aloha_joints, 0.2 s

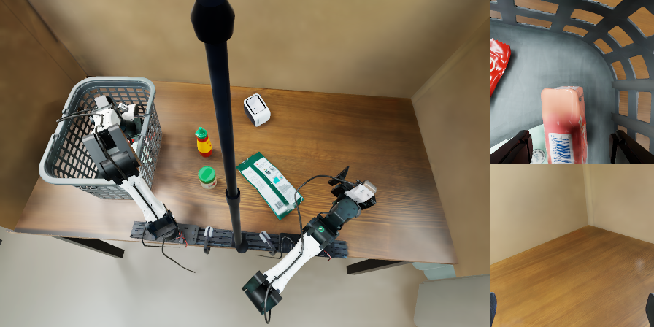R joints -44 2 1 0 -13 11, 201 -395 194, 85 -52 -3, -52 -83 -18, 102. L joints 35 112 82 -45 24 18, 386 434 89, 44 -20 -87, 15 -94 30, 47. Camera -194 -28 988, 47 3 -88, 9 -100 2
[0.612, 1.947, 1.429, -0.784, 0.421, 0.323, 0.46, -0.762, 0.040, 0.020, -0.005, -0.220, 0.198, 1.00]

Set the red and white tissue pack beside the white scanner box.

[0.599, 1.995, 1.418, -0.764, 0.407, 0.280, 0.47, -0.762, 0.040, 0.020, -0.005, -0.220, 0.198, 1.00]
